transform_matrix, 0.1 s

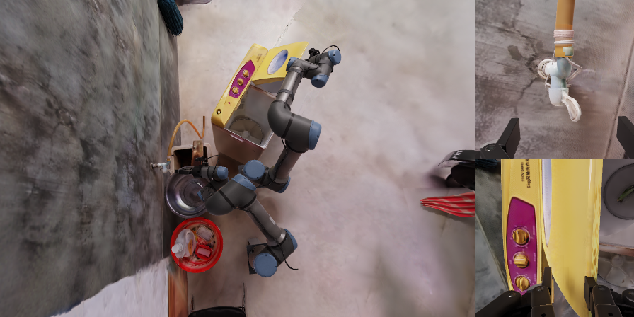R -285 -830 1044, 53 -34 -78, -65 42 -63, 30. L 464 -324 839, 95 -20 -24, -29 -24 -93, 88. Camera 116 -1 2259, -2 -25 -97, -100 10 0
right matrix: -0.538 -0.653 0.532 -0.285 -0.843 0.420 -0.337 -0.830 -0.004 -0.630 -0.777 1.044; gripper: 0.030
left matrix: -0.124 -0.287 0.950 0.464 -0.950 -0.241 -0.197 -0.324 0.285 -0.927 -0.243 0.839; gripper: 0.088

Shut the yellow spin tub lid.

right matrix: -0.541 -0.636 0.550 -0.293 -0.841 0.410 -0.354 -0.825 0.000 -0.654 -0.756 1.033
